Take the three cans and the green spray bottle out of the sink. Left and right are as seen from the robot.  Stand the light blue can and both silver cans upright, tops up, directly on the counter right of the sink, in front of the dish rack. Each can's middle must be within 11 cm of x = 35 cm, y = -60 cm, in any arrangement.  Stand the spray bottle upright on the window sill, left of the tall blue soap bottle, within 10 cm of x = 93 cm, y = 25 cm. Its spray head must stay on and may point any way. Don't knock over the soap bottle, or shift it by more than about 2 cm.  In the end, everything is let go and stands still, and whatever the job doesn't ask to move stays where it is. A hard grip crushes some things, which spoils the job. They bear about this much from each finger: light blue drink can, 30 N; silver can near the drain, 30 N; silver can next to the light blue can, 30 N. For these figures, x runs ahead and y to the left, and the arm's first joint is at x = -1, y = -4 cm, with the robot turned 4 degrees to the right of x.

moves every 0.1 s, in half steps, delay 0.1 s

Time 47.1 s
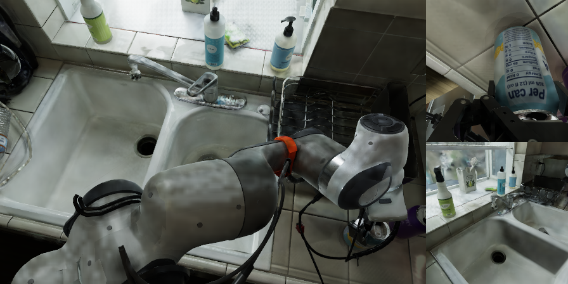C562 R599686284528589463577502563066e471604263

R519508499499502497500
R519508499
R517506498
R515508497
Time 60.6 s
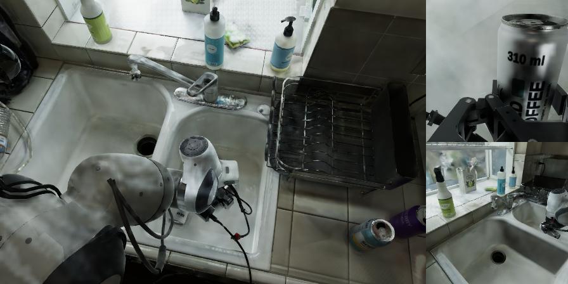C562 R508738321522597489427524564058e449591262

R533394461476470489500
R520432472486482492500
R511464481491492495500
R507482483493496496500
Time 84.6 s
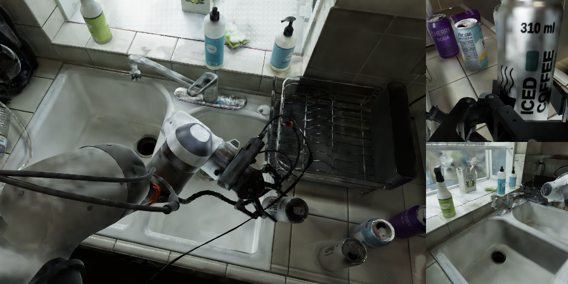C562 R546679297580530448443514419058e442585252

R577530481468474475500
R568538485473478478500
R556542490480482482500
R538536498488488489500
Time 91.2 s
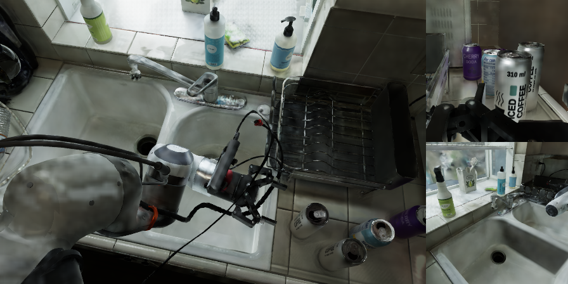C562 R545673298593501464464499407088e440585253

hold
R504502502
R504502502
R504502502
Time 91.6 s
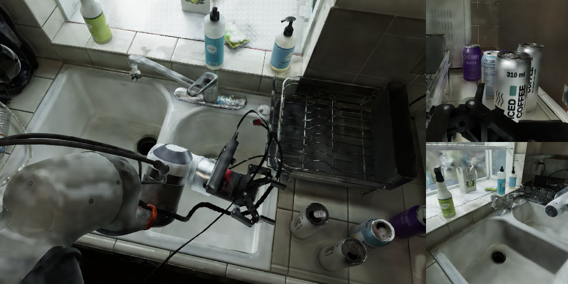C562 R545673299593500464464499407088e440585253

R504500502
R504500502
hold
hold
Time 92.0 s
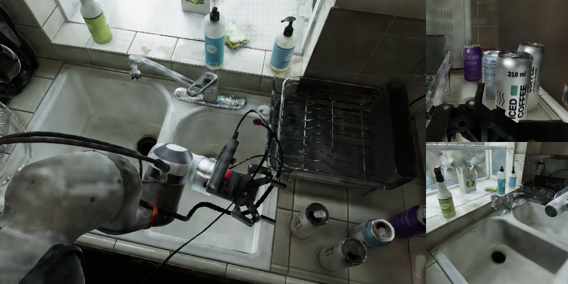C562 R545673299593500464464500407088e440585254

hold
hold
hold
hold
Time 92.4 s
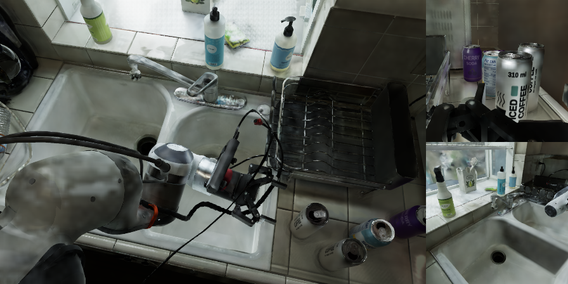C562 R545673299593500463463500407088e440585254

hold
hold
hold
hold
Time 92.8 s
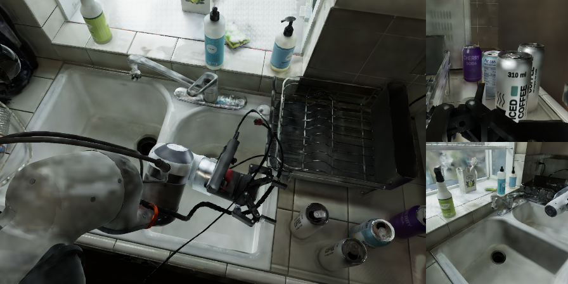C562 R545673299593500463463500407088e440585254

hold
hold
hold
hold
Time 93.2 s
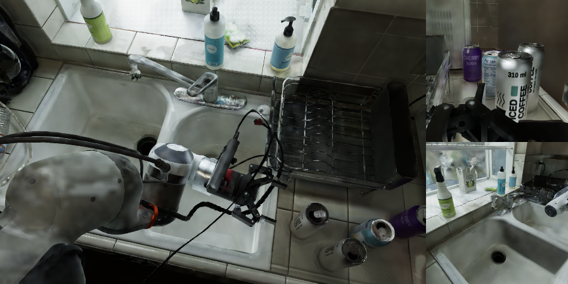C562 R545673299593500463463500407088e440585254

done
